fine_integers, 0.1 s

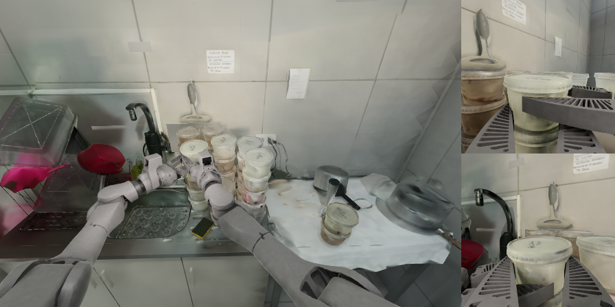R 596 183 341, 92 38 0, 38 -92 0, 100. L 602 199 313, 74 -67 0, -67 -74 0, 92. Base. Camera -108 27 749, 87 0 -50, 0 -100 -1
59617,18272,34148,-20106,-4022,-20047,10035,60156,19872,31300,17895,-6895,17937,9228,0,0,0

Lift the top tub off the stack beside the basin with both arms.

59665,18192,34305,-20100,-3978,-20076,8591,60205,19805,31463,17878,-6914,17966,8916,-1,0,-1
